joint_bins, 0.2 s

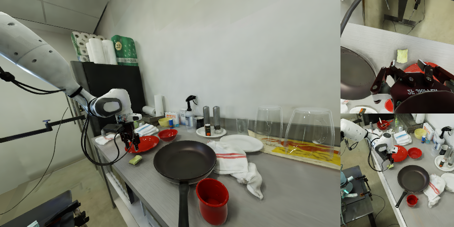R joints 9 5 -2 -137 -1 141 -5, 495 56 88, 0 0 -100, -22 98 0, 74. Camera 281 -538 394, 66 72 -22, 71 -70 -13

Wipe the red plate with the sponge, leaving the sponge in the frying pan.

128 135 127 128 128 135 127 227
